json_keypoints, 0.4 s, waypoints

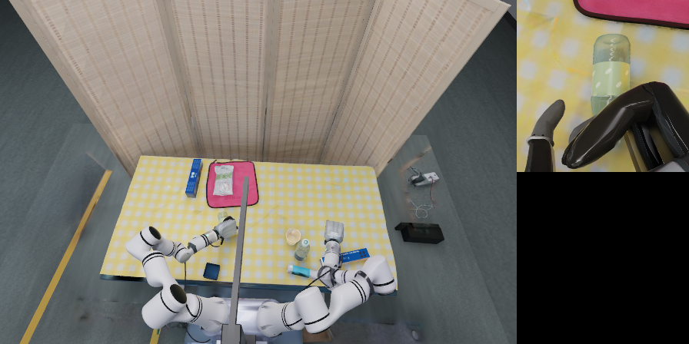R 382 -365 143, 15 18 -97, 98 -13 12, 68, tips -17 86 132, -25 143 137, -30 87 92, -42 91 72, -59 88 68. L 419 136 79, 41 26 -87, 34 -93 -12, 77, tips 9 78 133, 24 143 140, 32 81 94, 39 80 74, 53 87 60. Camera -103 -29 1418, 54 1 -84, 6 -100 3
{"right": {"points": [364.0, -386.9, 259.2, 338.5, -359.0, 137.1, 425.2, -370.9, 148.1], "thumb": [-16.7, 85.8, 131.9], "index": [-25.2, 142.8, 137.5], "middle": [-29.9, 86.7, 92.0], "ring": [-41.7, 91.5, 71.5], "little": [-59.0, 88.1, 68.2]}, "left": {"points": [369.7, 105.2, 183.5, 435.2, 90.9, 72.8, 402.6, 181.7, 84.4], "thumb": [9.4, 77.6, 133.2], "index": [23.8, 142.9, 140.0], "middle": [31.9, 81.5, 93.9], "ring": [38.8, 80.3, 74.0], "little": [53.1, 87.1, 59.8]}}

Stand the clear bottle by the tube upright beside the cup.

{"right": {"points": [198.6, -374.2, 243.0, 177.2, -339.1, 122.3, 261.4, -351.6, 134.4]}, "left": {"points": [368.4, 94.2, 176.3, 435.3, 81.2, 66.7, 407.2, 170.8, 80.0]}}
